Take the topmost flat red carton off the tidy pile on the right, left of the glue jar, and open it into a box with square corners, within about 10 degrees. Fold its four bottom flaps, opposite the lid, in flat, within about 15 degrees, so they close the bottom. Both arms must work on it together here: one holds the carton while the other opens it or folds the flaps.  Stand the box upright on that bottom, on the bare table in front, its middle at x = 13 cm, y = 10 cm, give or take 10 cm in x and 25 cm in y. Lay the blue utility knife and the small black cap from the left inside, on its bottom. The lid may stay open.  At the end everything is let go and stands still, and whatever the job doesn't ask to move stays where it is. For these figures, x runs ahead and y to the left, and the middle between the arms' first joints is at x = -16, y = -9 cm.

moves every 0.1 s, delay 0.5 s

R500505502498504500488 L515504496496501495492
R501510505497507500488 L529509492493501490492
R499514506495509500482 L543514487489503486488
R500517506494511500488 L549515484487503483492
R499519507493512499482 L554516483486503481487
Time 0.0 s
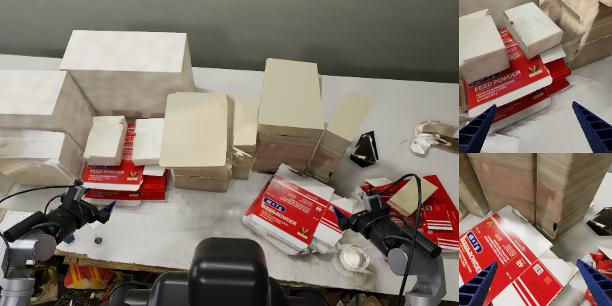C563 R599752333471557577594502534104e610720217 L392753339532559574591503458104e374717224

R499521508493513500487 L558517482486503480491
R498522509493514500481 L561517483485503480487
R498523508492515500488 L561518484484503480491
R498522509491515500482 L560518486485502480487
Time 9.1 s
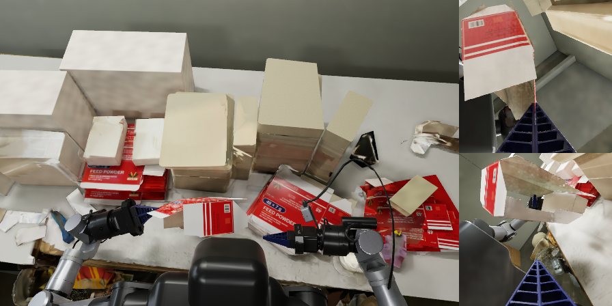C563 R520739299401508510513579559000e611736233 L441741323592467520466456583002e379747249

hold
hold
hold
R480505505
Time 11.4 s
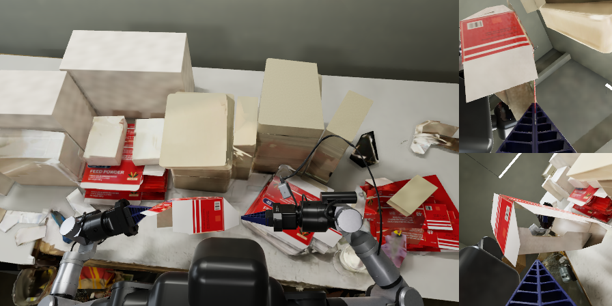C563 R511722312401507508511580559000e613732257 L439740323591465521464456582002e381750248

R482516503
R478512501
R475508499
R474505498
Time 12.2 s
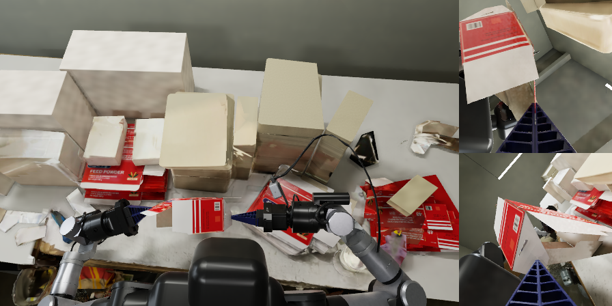C563 R497722311401508509511580560000e612732261 L439740323591465521464456582002e381750248

R495564529509507497500
R486567531516512495500e477540490
R478560526518512495500e474540487
R474553524519512496500
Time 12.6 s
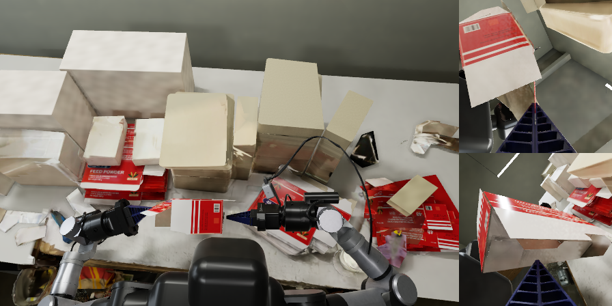C563 R498735317401508509512578562000e608738263 L439740323591465521464456582002e381750248

R472534516512508498500
R472520509504504499500
R473507507
R474503504
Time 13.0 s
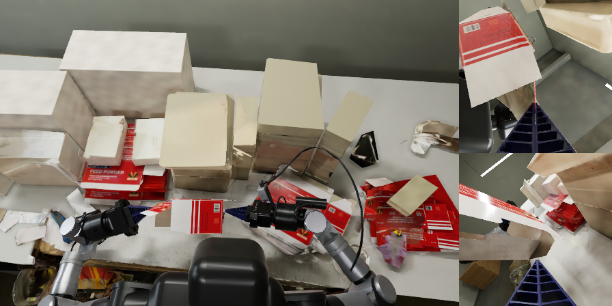C563 R494762329404511524526562574000e600752261 L439740323591465521464456582002e381750248

R487489498
R500478493
R502471491
R499470490500499501500
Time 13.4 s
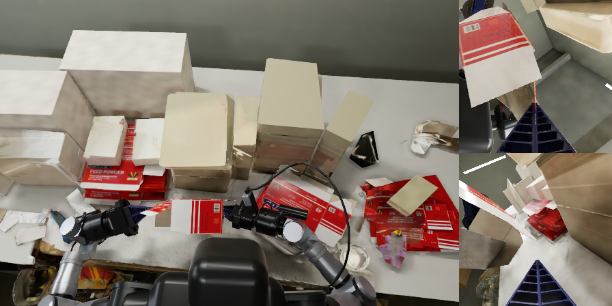C563 R481772335406510534534552578000e593760262 L439740323591465521464456582002e381750248

R492473490498498502500
R488478492497497502500
R515486496495496502500
R545493499494495502500
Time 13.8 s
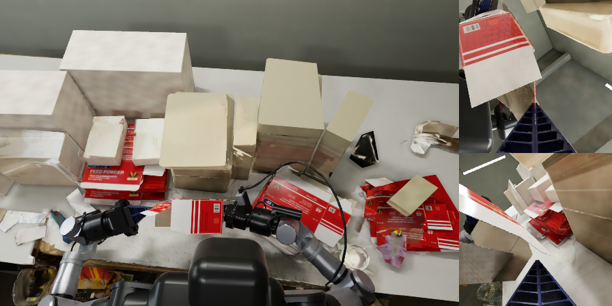C563 R480764333406511533534553578000e594758265 L439740323591465521464456582002e381750248

R556492511491496502500
R551485516489495503500
R537463525487493504500e502484526
R525445530486492504500
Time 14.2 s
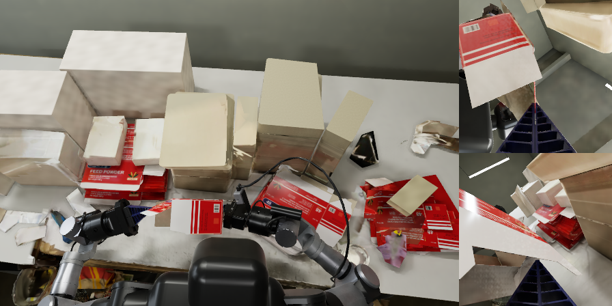C563 R483757329404509527527559576000e598753266 L439740323591465521464456582002e381750248

R505443516490493503500
R489454501493495501500
R489481478497496500500
R497500466
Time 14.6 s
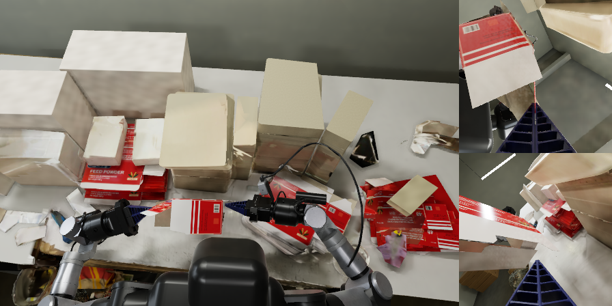C563 R499750333402509517518572567000e601748268 L439740323591465521464456582002e381750248

R500510457
R500509454
R493505458e508506468
R486501464e504505478
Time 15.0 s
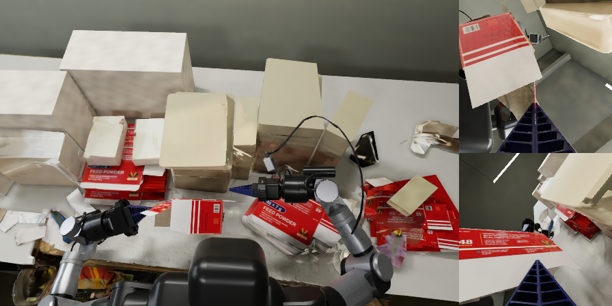C563 R499732335401508509511579560000e602741276 L439740323591465521464456582002e381750248

R480496475
R476495483
R474491490
R475488493
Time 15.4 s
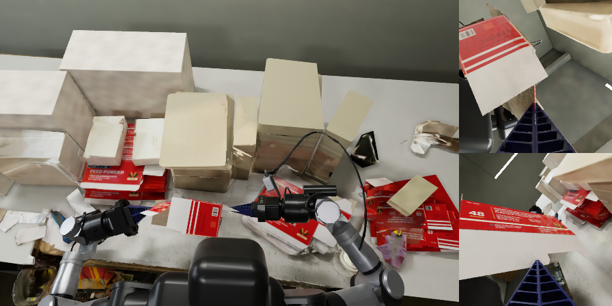C563 R497736316401508508512580559000e606742266 L439740323591465521464456582002e381750248

R486492496
R495497497
hold
hold
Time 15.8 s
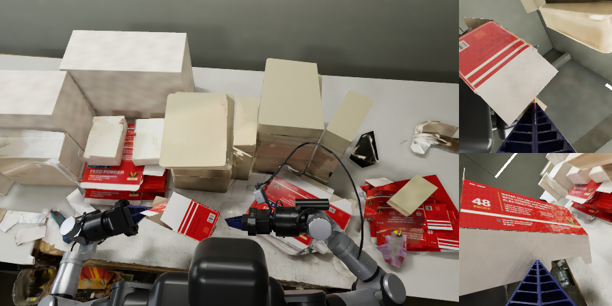C563 R489734311401508509512580559000e606742265 L439740323591465521464456582002e381750248

hold
R507507506 L499500499
R514514514 L499500497
R528514517 L497500493501499503499e505506491
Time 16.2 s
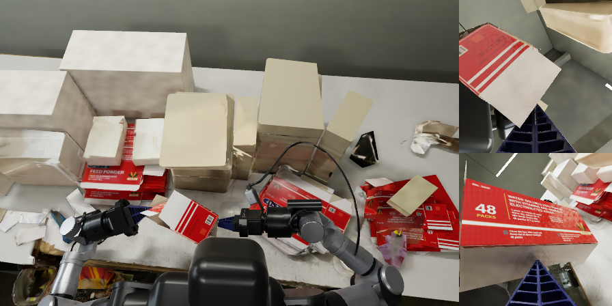C563 R485732310401508508511579560000e606741268 L439740323591465521464456582002e381750248

R538510514 L496500490502499506499e504504486
R546507512 L494500485503497511499
R551506510 L493502480503497517499
R551505507501503498500 L492503477502496521499
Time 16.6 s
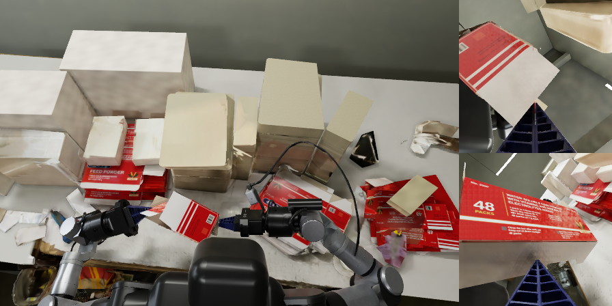C563 R489736313401508507511579560000e606742265 L439741322592466521465456582002e381750246

R550505504502505496500 L492504475502495523499e493469463
R550504502503507493500 L491505474502495523499e498469461
R551504502505510490500 L490504475501495522499
R548503501506510489500 L491505476498496521499
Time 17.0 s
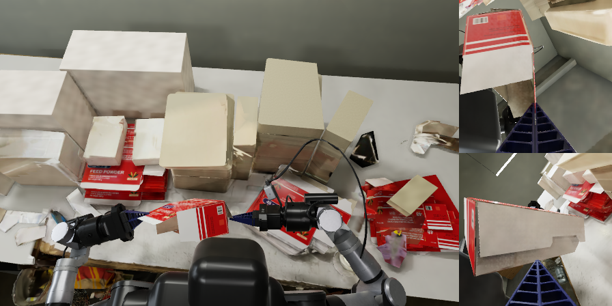C563 R508739316401509508511579560000e608742257 L436741315596483524471447579002e380745237

R544503500506510488500 L492505478496496519499
R535503500505508490500 L490508478494495519499
R528502499504506492500 L489510476492494521499
R515501500502503496500 L488511476490494522499
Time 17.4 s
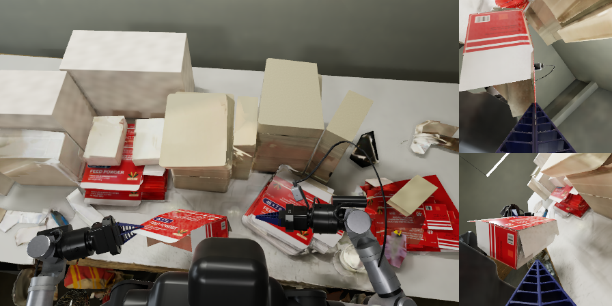C563 R528740317404519519527573563000e612736246 L433744305594514530484438577002e378732223

R504500500 L489512477489494522499
L490513481489494519499
L492512484490495517499
L495511492491496513499
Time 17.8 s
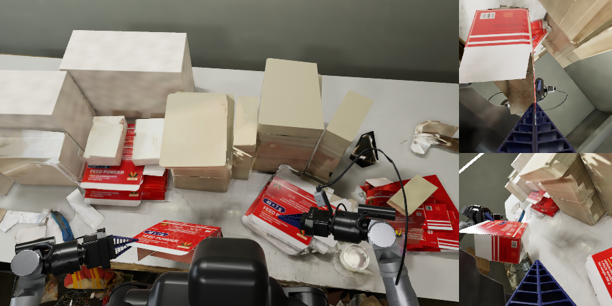C563 R541741317409529530542565563000e613732237 L428747295583544534496444583002e382719211

L498510499492498509499
L500509511492500504499
L501508521491500500499
L500507528490500499499
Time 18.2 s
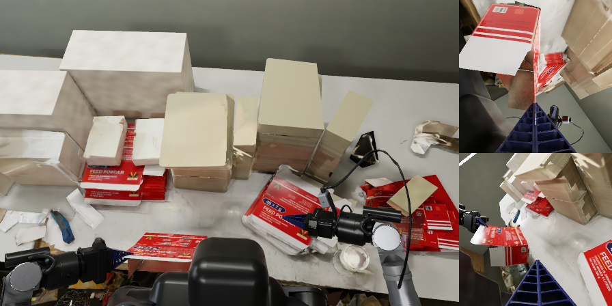C563 R542741317410530531543565563000e613731236 L425752288567567531502456590002e385709205

L499506531490500499499
L500504537491500500499
L500504542491499500499
L500504544491499500499
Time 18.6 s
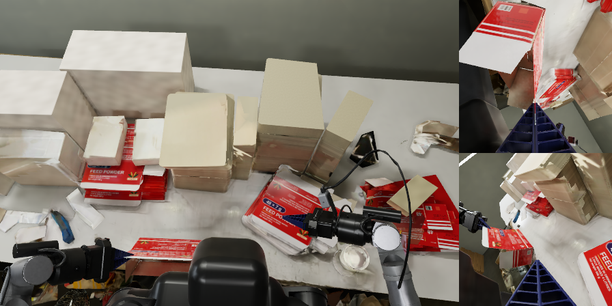C563 R542741317410530531543565563000e613731236 L425756292562575523503468595002e381702213

L499505543491499501499
L499507540491499501499
L499510537491499500499
L498513532492499500499
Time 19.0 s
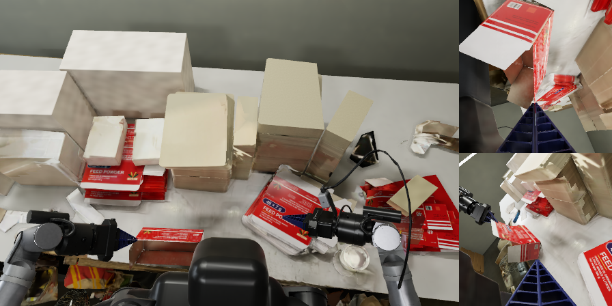C563 R542741317410530531543565563000e613731235 L425758306562577512504482598002e373695235

L497514528492499501499
L497514521493499501499
L498513518494500501499
L497508509497500501499
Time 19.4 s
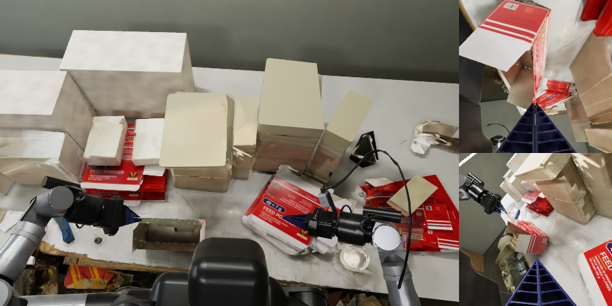C563 R542741317410530531543565563000e613731235 L426761324562578501504496600002e373690261

L498503504
L498501501
hold
hold
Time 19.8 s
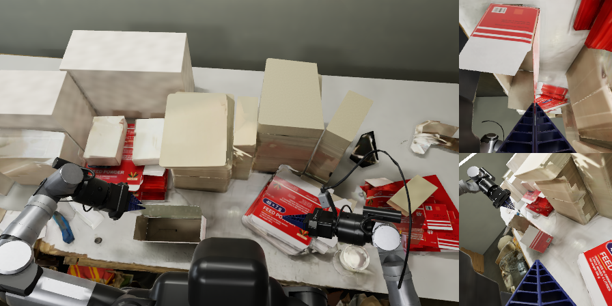C563 R542741317410530531543565563000e613731235 L426766332562578494504505600002e377689274

hold
hold
hold
hold
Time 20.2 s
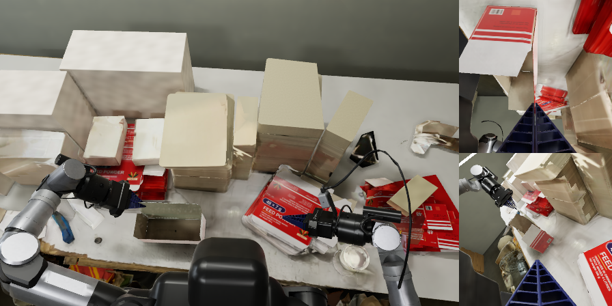C563 R542741317410530531543565563000e613731235 L426766333561579494504505600002e378689277

L500500501500499500519
L500500503500500500519
L500500507500500500526
L500500511499500500514
L499501523499500500512
L499502534500500500506
L497502538500499500508
L496501537500499500506
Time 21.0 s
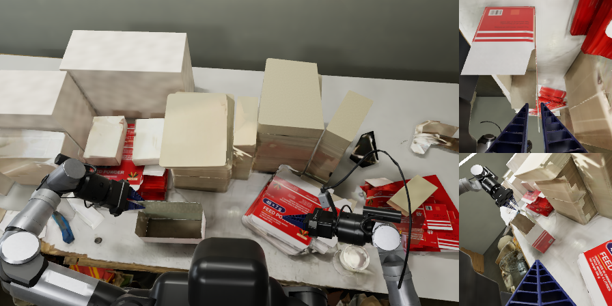C563 R542741317410530531543565563000e613731235 L426767335561579494503505600028e380689281

L492497524501499500509
L489493511501499500506
L480485498500500500508
L473479490500500500505e491502490
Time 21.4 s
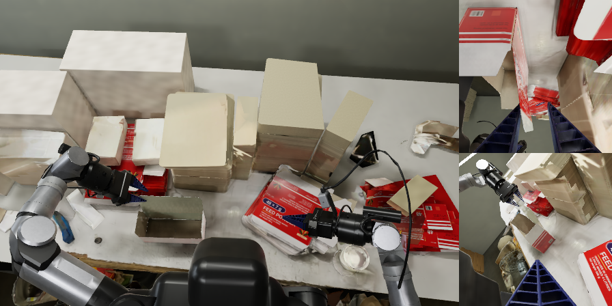C563 R542741317410530531543565563000e613731235 L426767346562578493504506600039e384691289

L461490484503503505500e486500483
L457504479506508508500
L451516472509514514500
L445522468511517518500
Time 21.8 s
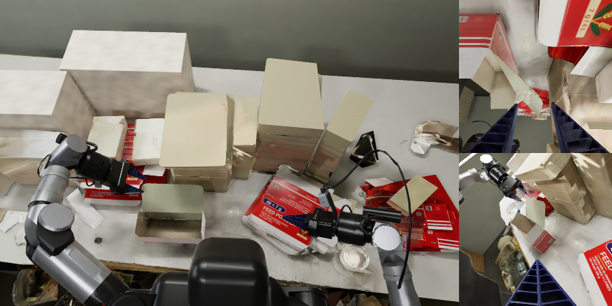C563 R542741317410530531543565563000e613731235 L419764350561579493504506600051e387694294

L446522469511518518500
L449522470510517517500
L449524471510518517500
L449525470509519518500
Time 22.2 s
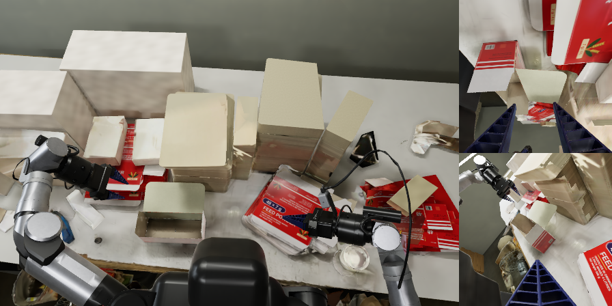C563 R542741317410530531543565563000e613731235 L401766342549587494515499599052e382693287

L452525472509518517500
L455524473509518516500
L455524473509518517500
L456524473509518517500
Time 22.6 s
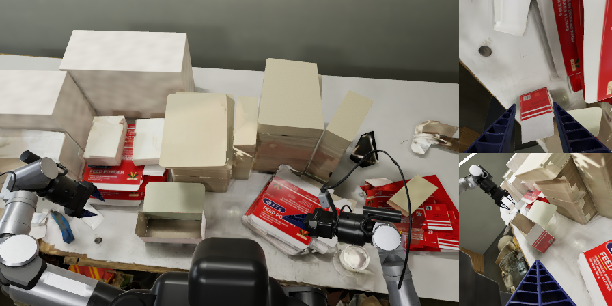C563 R542741317410530531543565563000e613731235 L377776330522597499542491590052e376690272

L464521477508515514500
L472517480506512512500
L486509490503506506500
L499504496
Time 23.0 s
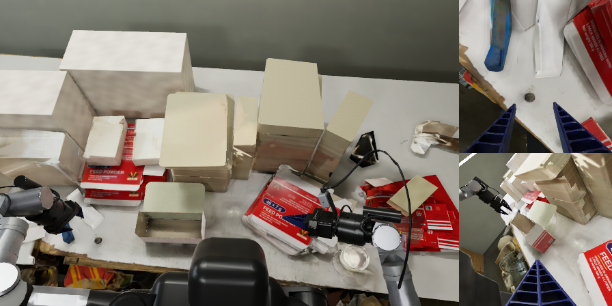C563 R542741317410530531543565563000e613731235 L355786319497599511567494574052e372690256

L502500502
hold
hold
L499509504
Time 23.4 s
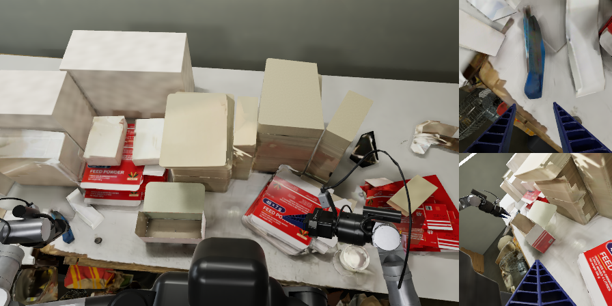C563 R542741317410530531543565563000e613731235 L343793312483596521579501561052e372691246

L498519508500501500500
L496525508
L494526507
L494522504
L495518502
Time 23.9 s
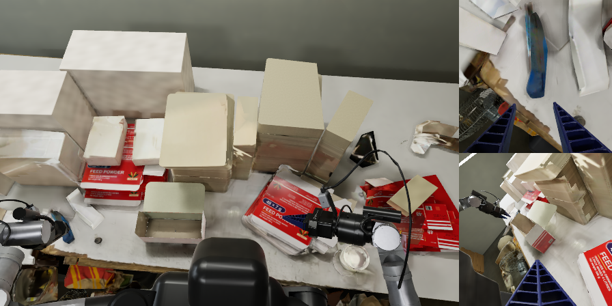C563 R542741317410530531543565563000e613731235 L343794313483596522579500561052e371691248

L496514501
L497510500
L498505499500501500463
L499503499500501500463
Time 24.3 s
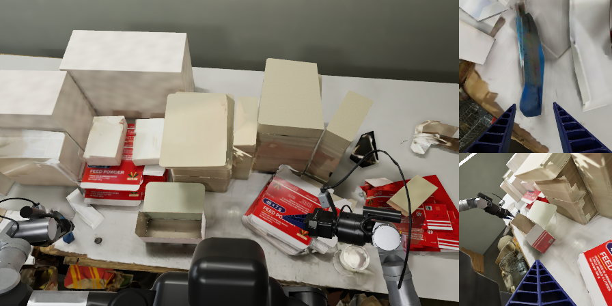C563 R542741317410530531543565563000e613731235 L342804317484596522580500560052e371692257

L499501500500500500477
L499501499500500500487
L500500499500500500487
L500500499500499500487
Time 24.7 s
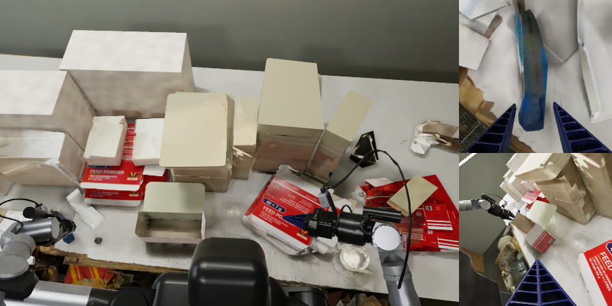C563 R542741317410530531543565563000e613731235 L341808317484596522580500560034e372693262

hold
hold
hold
L501496499
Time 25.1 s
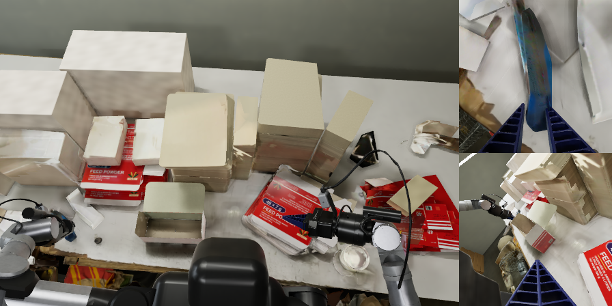C563 R542741317410530531543565563000e613731235 L341808317483596522580500560029e372693262

L501492499
L501482501
L502474502
L503468502
L505464502
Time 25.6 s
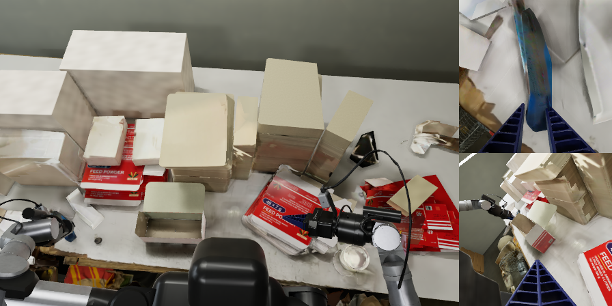C563 R542741317410530531543565563000e613731235 L341807316483596521580501560029e372693259

L516463505502498501490
L527464507502495502490
L548464509502492502490
L561464508503488503490
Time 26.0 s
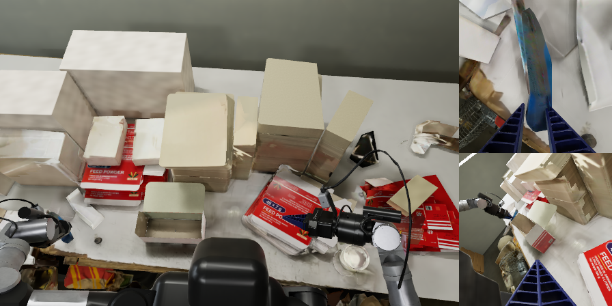C563 R542741317410530531543565563000e613731235 L341797314483596520580501561029e371691252

L570466509503488503490
L571469508502488504490
L568472508502489504490
L565473508502490503490
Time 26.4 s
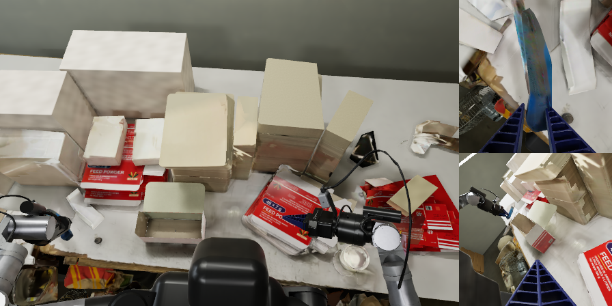C563 R542741317410530531543565563000e613731235 L351785314479596519573502569029e372690245

L565475507502490503490
L567475508503490504490
L567479508503490503490
L566482508503490503490
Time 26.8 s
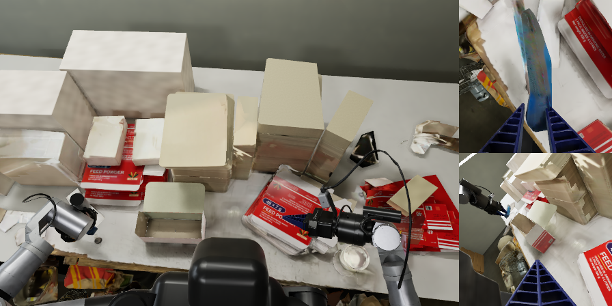C563 R542741317410530531543565563000e613731235 L383771316470594515554504584029e373688254

L563488507502489501490
L561493508503489500490
L561498508503487497490e549482539
L563500507502487495490e550481531
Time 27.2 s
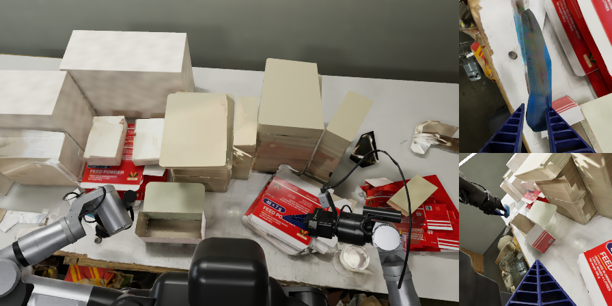C563 R542741317410530531543565563000e613731235 L410763317463592511538504592029e381684277

L558502508502486494490
L557504507501487493490
L547503506501489494490
L538501505501492495490
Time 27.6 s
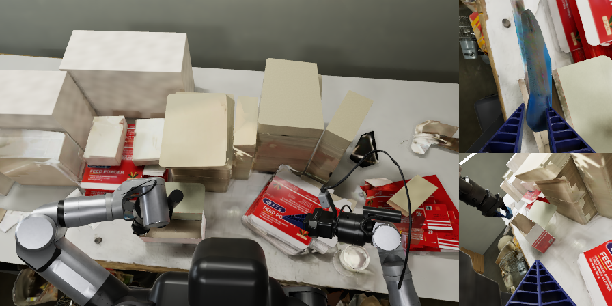C563 R542741317410530531543565563000e613731235 L433761319463593507523502597029e396681295

L521500503501496497490
L508499503
L502499502
L502499502
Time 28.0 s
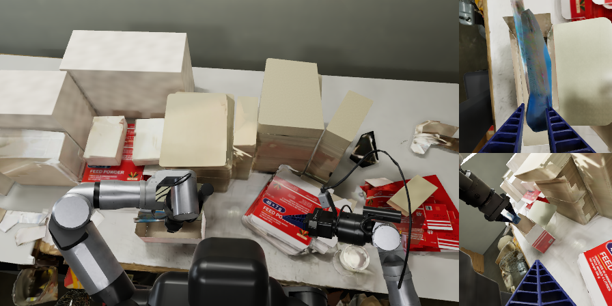C563 R542741317410530531543565563000e613731235 L457763321470596501504500600029e412677305

L502499502
L502499502
L502499502
hold
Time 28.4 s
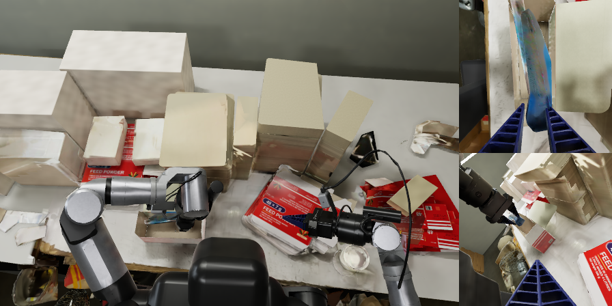C563 R542741317410530531543565563000e613731235 L460763321472596501502500600029e416678307

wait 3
L500513499500499496490
L501527499500499492490
L497539495498499491490
L498544495498499491490
L497544495499499494490
L497542495
L497541495
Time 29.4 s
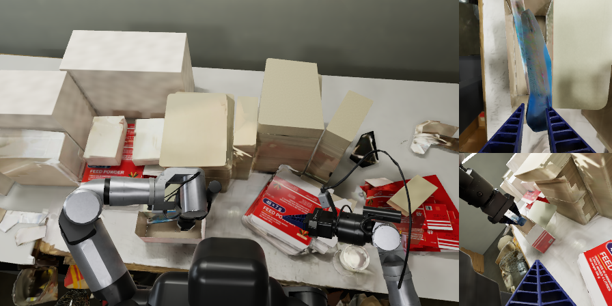C563 R542741317410530531543565563000e613731235 L462768322479598502501498600029e414680307

L498541495
L497535496
L497528497
L498518498
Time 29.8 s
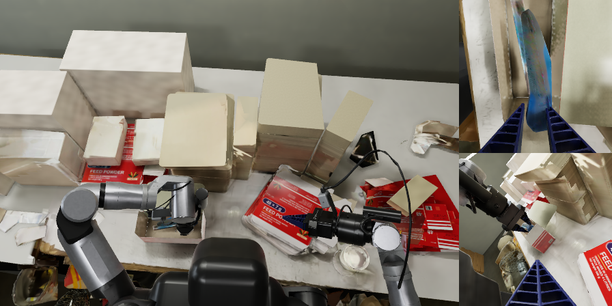C563 R542741317410530531543565563000e613731235 L462785322488599502499498600029e409688309

L498511498
L498505499499500500514
L498503498499500500506
L499502499
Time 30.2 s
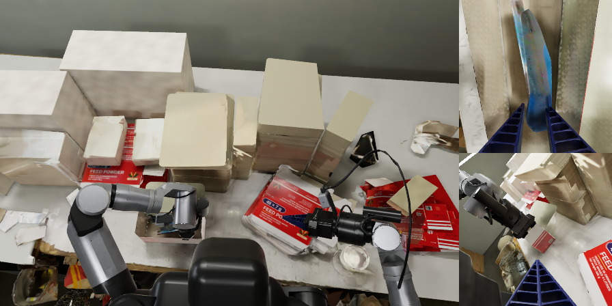C563 R542741317410530531543565563000e613731235 L461799321488599501500499600029e411695312

L499502498
L498502498
L498502498
L499501498
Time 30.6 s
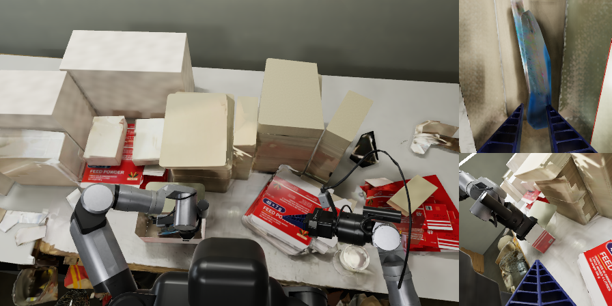C563 R542741317410530531543565563000e613731235 L461801321488599501500499600036e411697312

hold
hold
hold
hold
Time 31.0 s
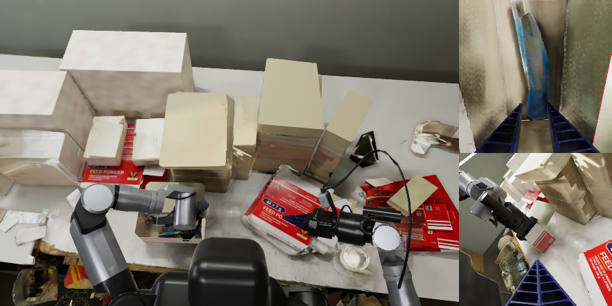C563 R542741317410530531543565563000e613731235 L461802321488599501500499600035e411696312

L500495500
L500490500
L500476502
L500464502
L500452503
L499446503
L498454504
L497464503
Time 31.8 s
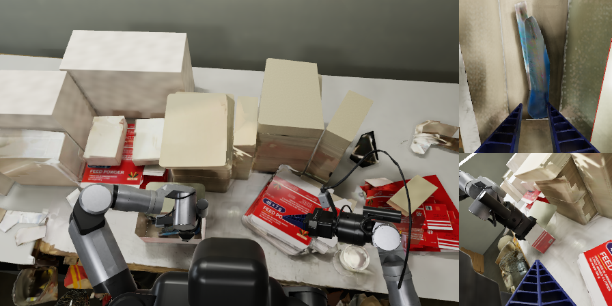C563 R542741317410530531543565563000e613731235 L460795320488599499499500600035e409692310

L488480496499507497505
L480491490498514494505
L465497478495523490507
L456498472494532487505
